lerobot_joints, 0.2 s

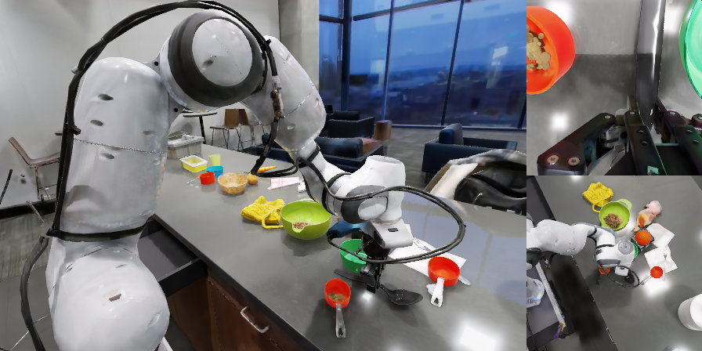R joints 0 20 -16 -126 11 145 62, 532 -158 14, -1 0 -100, 100 6 -1, 18. Camera -22 -364 526, 64 69 -33, 72 -70 -7
{"j1.pos": -0.1, "j2.pos": 20.1, "j3.pos": -16.0, "j4.pos": -125.7, "j5.pos": 10.6, "j6.pos": 144.9, "j7.pos": 62.4, "grip.pos": 20}

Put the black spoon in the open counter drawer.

{"j1.pos": -0.3, "j2.pos": 20.3, "j3.pos": -15.8, "j4.pos": -125.6, "j5.pos": 10.5, "j6.pos": 145.5, "j7.pos": 63.0, "grip.pos": 0}
